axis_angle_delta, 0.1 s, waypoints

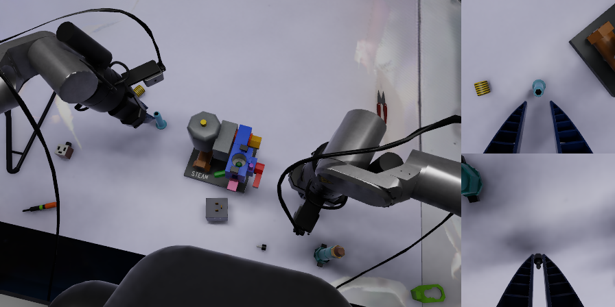R 346 -155 43, -2 1 -100, 25 97 1, 12. L 453 268 87, 25 -23 -94, -67 -74 0, 33. Camera 127 -17 776, 36 8 -93, 22 -98 0

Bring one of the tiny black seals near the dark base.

right position: -0.6 0.8 -1.0; rotation: -0.19 -0.11 0.98 0.6; gripper: 0.0
left position: 0.1 0.0 0.1; rotation: 0.07 0.26 0.96 0.7; gripper: 3.4
